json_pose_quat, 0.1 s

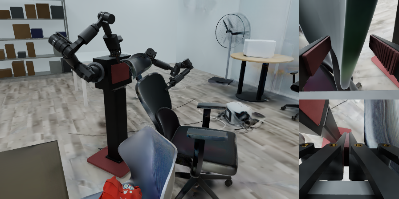R 201 -216 1088, -9 49 -87, 98 17 0, 0. L 386 133 803, -28 -87 -41, -84 43 -33, 67. Camera 1330 -1475 1393, -53 78 -34, 83 56 0
{"right": {"position": [0.201, -0.216, 1.088], "rotation": [0.198, -0.621, -0.740, -0.165], "gripper": 0.000}, "left": {"position": [0.386, 0.133, 0.803], "rotation": [0.371, 0.363, -0.759, 0.393], "gripper": 0.067}}

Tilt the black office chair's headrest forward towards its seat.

{"left": {"position": [0.386, 0.133, 0.802], "rotation": [0.371, 0.363, -0.759, 0.394], "gripper": 0.052}}
